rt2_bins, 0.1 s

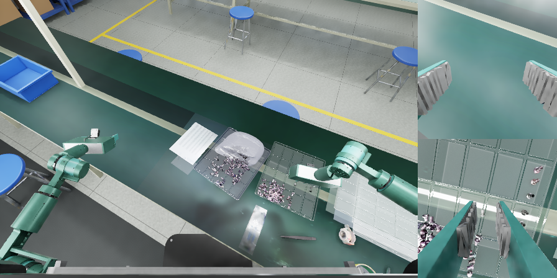R 385 -394 53, 30 -7 -95, -26 -97 -1, 21. L 563 454 105, 76 -2 -65, -1 -100 2, 80. Base. Camera 61 -2 842, 56 0 -83, 0 -100 0

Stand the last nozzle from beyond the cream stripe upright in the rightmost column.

0 124 127 118 128 138 130 193 128 128 128 128 128 128 0 128 128 128
